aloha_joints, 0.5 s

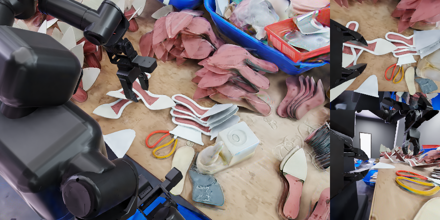R joints 39 -24 -9 -125 -67 68 34, 155 -71 28, 19 95 -26, 9 -28 -96, 31. L joints -96 40 -105 -113 72 59 -15, 397 66 76, 2 -31 -95, -99 -17 3, 62. Camera -70 -452 1038, 41 35 -84, 64 -77 0
[-1.672, 0.701, -1.827, -1.970, 1.258, 1.026, -0.259, 0.65, 0.681, -0.421, -0.163, -2.185, -1.162, 1.187, 0.589, 0.33]

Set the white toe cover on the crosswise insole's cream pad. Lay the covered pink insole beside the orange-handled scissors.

[-1.681, 0.757, -1.949, -1.840, 0.805, 0.670, -0.683, 0.65, 0.681, -0.421, -0.163, -2.185, -1.162, 1.187, 0.589, 0.32]
